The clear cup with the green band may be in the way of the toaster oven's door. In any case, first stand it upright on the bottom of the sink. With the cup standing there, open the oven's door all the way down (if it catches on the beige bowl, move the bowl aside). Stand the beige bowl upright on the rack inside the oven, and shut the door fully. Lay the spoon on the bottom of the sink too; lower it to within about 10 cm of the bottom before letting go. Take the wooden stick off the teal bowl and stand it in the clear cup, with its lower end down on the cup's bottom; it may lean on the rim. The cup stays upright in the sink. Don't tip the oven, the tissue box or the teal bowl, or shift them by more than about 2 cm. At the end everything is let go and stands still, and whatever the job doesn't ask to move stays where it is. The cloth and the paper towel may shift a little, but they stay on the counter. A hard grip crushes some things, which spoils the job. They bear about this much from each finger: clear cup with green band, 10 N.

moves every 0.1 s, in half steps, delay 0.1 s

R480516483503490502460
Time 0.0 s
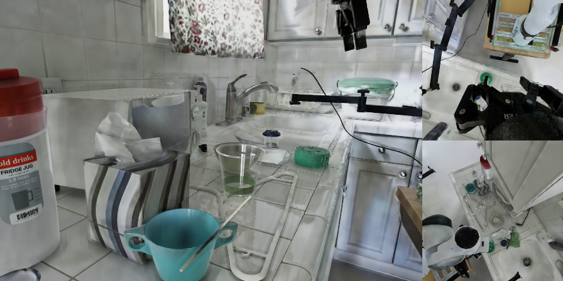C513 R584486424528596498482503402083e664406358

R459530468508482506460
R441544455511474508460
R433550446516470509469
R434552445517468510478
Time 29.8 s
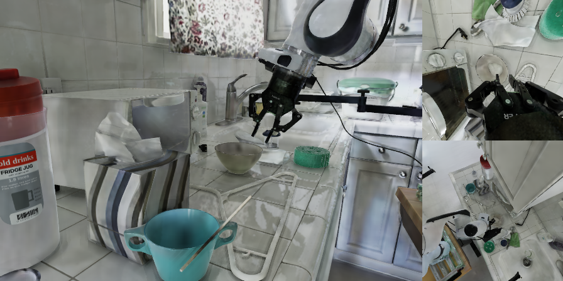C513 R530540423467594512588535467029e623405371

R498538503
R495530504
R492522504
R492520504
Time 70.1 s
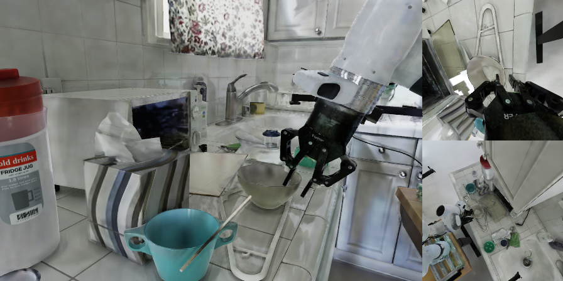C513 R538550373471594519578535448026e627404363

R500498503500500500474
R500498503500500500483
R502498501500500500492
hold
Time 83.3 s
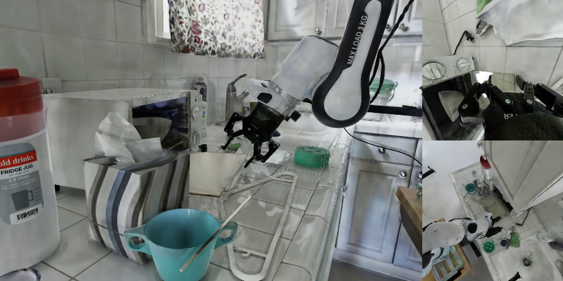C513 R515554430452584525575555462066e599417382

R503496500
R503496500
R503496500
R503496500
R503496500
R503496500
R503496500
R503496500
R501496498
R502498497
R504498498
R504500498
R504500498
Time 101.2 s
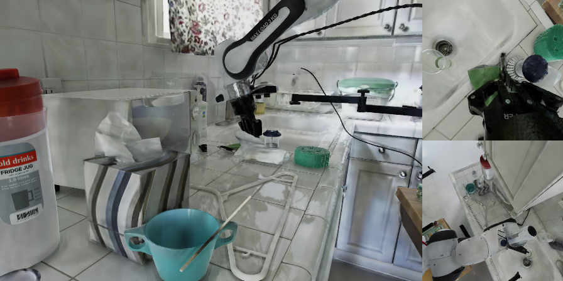C513 R539559478535594493528483406013e594438411

R497492510500500500486
R495482521500500500486
R501468536
R508454550
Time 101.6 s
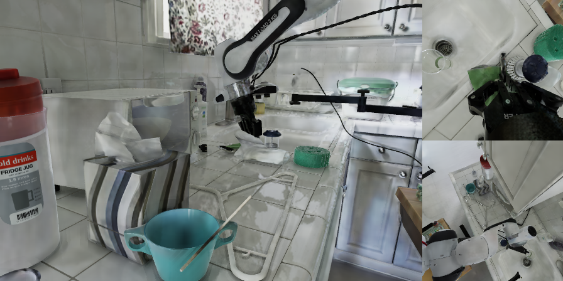C513 R539559479535594493528483406013e594438412

R517440562
R524430569
R519440553
R510452537
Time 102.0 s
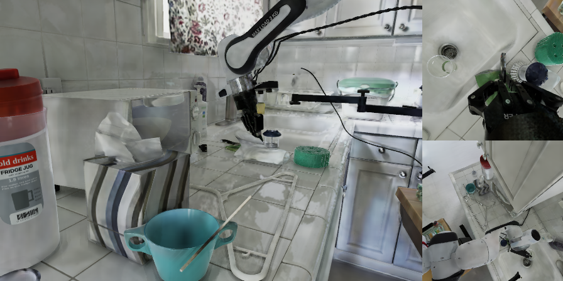C513 R542554486534594493526483405013e595438413

R503464520
R499470512
R499472509
R497472510
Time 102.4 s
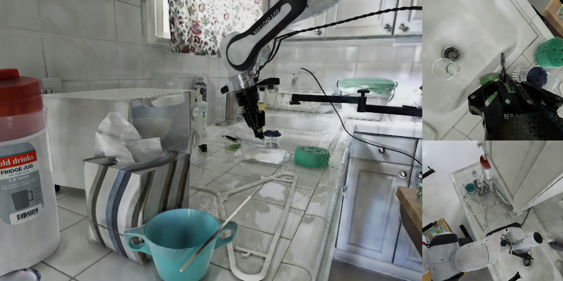C513 R543553487534594493526483405013e596438414

R497474510
R499482509
R499490504
hold
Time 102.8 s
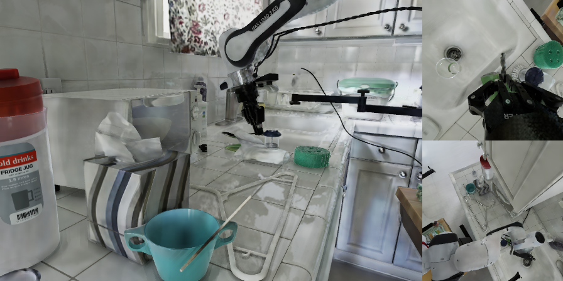C513 R542549489535594493528483406013e596438414

hold
R501504498
R501504498
R501504498
R501504498
R500504497
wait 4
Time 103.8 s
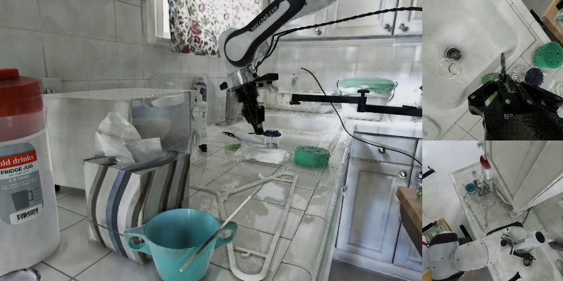C513 R543549489535593493528483406013e595439414

hold
R503494527506510499490
R506490556511518495490
R507486579516524495490
R505484595519528491490
R503486601520530490490
R500488599521528488490
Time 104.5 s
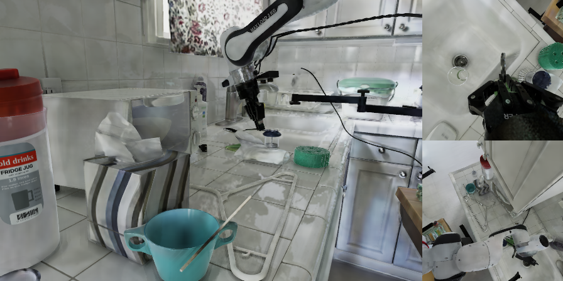C513 R545546500537593496517489402013e594444417

R509504600522528486490
R516518601522528486490
R522526592521526485490
R531546574517520487490
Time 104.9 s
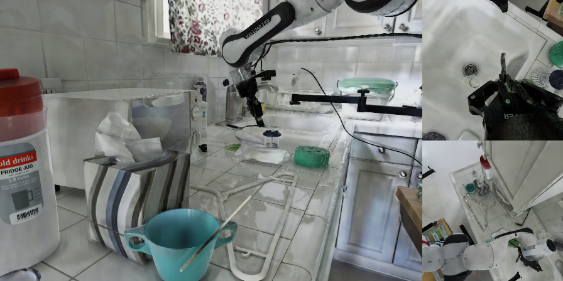C513 R548547512540591498504496400013e592453421

R539562555512514487490
R545570540508510489490
R551574529507508490490
R551576525506506492490
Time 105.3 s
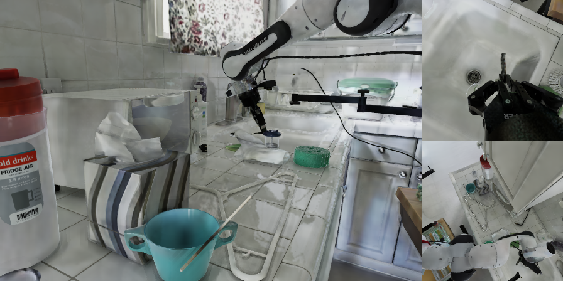C513 R554557516545589497498498400013e591462425

R551574522507504493490
R549580518506504495490
R547582514506504495490
R545582513506504495490
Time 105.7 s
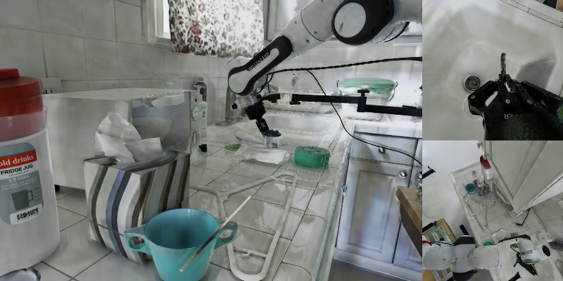C513 R561569518547588497497498400013e592467427

R538586513507504497490
R531590512508504499490
R525586513509506501490
R518564513509504501490
